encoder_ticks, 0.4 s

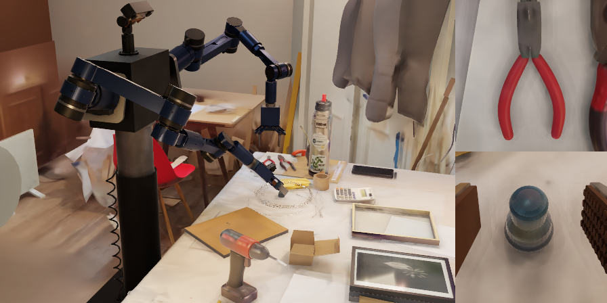R joints -19 88 -72 -153 -37 -113, 496 114 33, 48 52 -71, 74 -67 1, 46. L joints 18 5 -109 82 -63 41, 352 463 71, 0 0 -100, 97 26 0, 74. Camera 935 -1677 852, -32 88 -34, 94 34 0
1828,3050,1231,310,1629,766,46,2251,2107,813,2986,1328,2519,74

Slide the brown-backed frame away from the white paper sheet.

1859,3028,1199,349,1618,754,75,2251,2107,813,2986,1328,2519,75
